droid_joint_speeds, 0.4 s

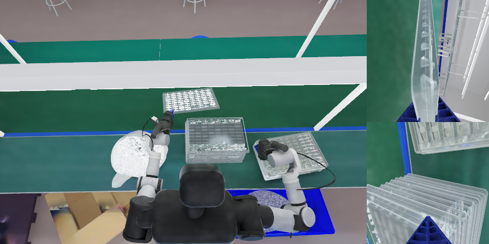R joints -1 -62 -22 -117 -67 76 15, 406 -402 194, 57 5 -82, -82 4 -57, 0. L joints -44 7 5 -72 23 32 9, 683 106 193, 92 -25 -29, 31 4 95, 16. Camera -106 25 1378, 51 1 -86, -1 -100 -2

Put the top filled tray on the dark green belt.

[0.00, 0.00, 0.00, 0.00, 0.00, 0.00, 0.00, 1.00, -0.53, 0.13, 0.01, 1.30, 0.37, -0.45, 0.19, 1.00]
